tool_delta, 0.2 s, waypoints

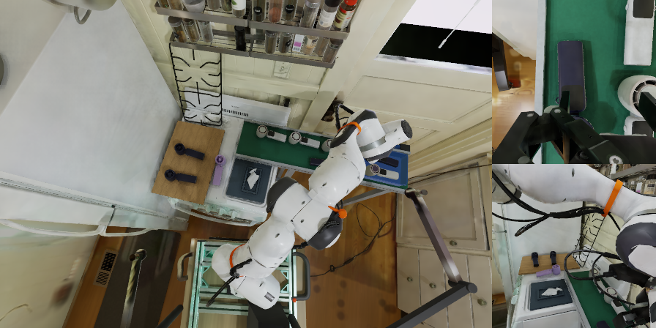R 409 982 377, -38 92 10, 22 -2 98, 72. Camera 1152, -1 95 31, 100 1 0

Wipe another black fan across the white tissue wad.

R549467521502493503499
